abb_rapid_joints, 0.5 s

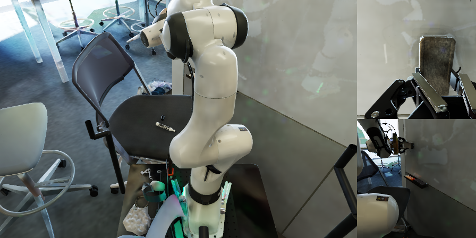R joints 18 9 1 -113 -106 114 36, 724 31 434, 74 -67 -1, 0 2 -100, 51. Camera -474 89 895, 72 2 -69, 4 -100 1
MoveAbsJ [17.6,9.3,1.3,-112.7,-106.3,113.6,36.3], vmax, fine, tool0;
g_MoveTo 50.8;

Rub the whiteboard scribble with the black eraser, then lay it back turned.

MoveAbsJ [18.2,3.4,4.2,-120.9,-93.3,116.8,38.2], vmax, fine, tool0;
g_MoveTo 11.3;
